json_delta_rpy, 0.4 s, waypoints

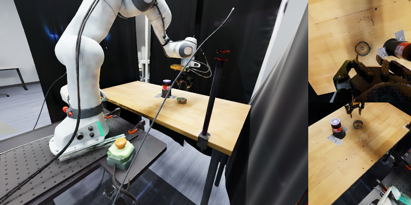R 656 -51 99, -7 4 -100, 20 98 2, 66. Camera -164 -537 383, 66 64 -39, 69 -72 0

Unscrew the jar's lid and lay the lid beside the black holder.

{"arm": {"position": {"x": -4.3, "y": 72.2, "z": 68.3}, "rotation": {"roll": -1.9, "pitch": -3.1, "yaw": -3.6}, "grip": 1.00}}
